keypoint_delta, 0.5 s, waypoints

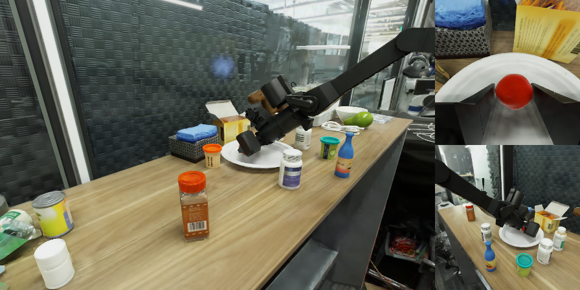R 82 255 634, -57 64 50, 66 0 75, 50. Camera 277, -1 36 93, 100 2 0

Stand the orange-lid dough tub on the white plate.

R500438501486501483516501517
